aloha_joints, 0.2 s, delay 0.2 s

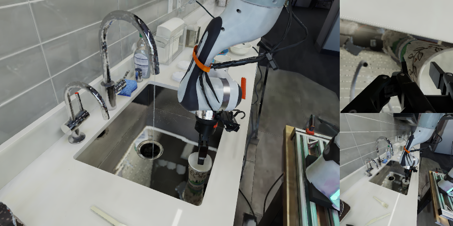R joints 3 32 -5 -141 59 158 -75, 382 -9 91, -9 28 -96, -24 92 30, 38. Camera 307 559 708, 28 -75 -60, -92 -39 7
[0.054, 0.563, -0.085, -2.462, 1.024, 2.756, -1.301, 0.43]

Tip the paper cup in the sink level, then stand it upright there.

[0.035, 0.593, -0.068, -2.440, 1.049, 2.766, -1.331, 0.08]
